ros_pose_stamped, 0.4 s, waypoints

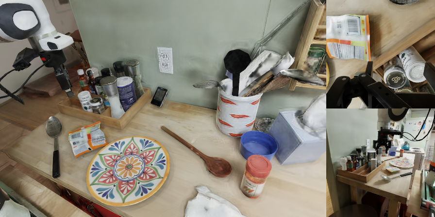R 399 111 171, 4 -4 -100, 57 82 -1, 77. Camera 38 -537 517, 68 44 -59, 49 -87 -9
pose: {position: {x: 0.3989, y: 0.1111, z: 0.1714}, orientation: {x: 0.296, y: 0.955, z: -0.013, w: 0.023}}
gripper: {position: 0.0773}

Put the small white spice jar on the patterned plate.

pose: {position: {x: 0.4594, y: 0.1235, z: 0.1580}, orientation: {x: 0.311, y: 0.950, z: -0.006, w: 0.001}}
gripper: {position: 0.0778}
